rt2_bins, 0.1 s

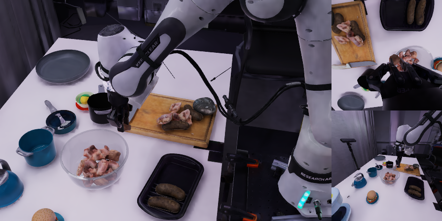R 565 -94 161, -1 0 -100, 19 98 0, 30. Camera 260 712 970, 15 -74 -66, -98 -20 0

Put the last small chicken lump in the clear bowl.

0 132 139 127 128 129 136 255
